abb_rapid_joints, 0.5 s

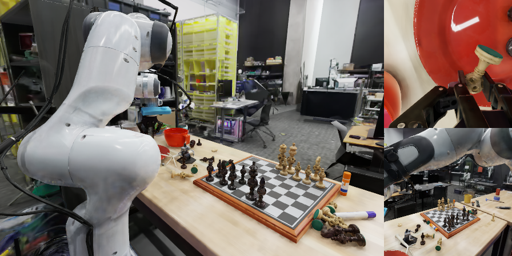R joints 38 28 15 -95 -6 122 -21, 423 523 72, -4 0 -100, -97 25 4, 26. Camera -99 -388 398, 64 72 -25, 75 -66 0
MoveAbsJ [37.7,28.4,15.1,-94.9,-6.3,122.5,-21.2], vmax, fine, tool0;
g_MoveTo 25.9;

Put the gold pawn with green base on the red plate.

MoveAbsJ [38.6,27.8,14.4,-104.1,-8.6,131.9,-17.9], vmax, fine, tool0;
g_MoveTo 0.0;
